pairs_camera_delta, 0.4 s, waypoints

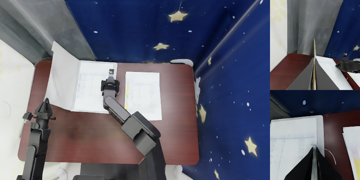R -146 -53 1114, -8 -41 91, 99 9 13, 9. L -430 49 894, 9 -97 21, 96 4 -26, 2. Camera 1078, 0 -27 -96

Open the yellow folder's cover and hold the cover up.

R: position x=+0 y=-3 z=+1 rotation rx=+0.3 ry=+0.3 rz=-0.2 grip=+16 | L: position x=+0 y=+0 z=+0 rotation rx=+0.0 ry=+0.1 rz=+0.0 grip=-2
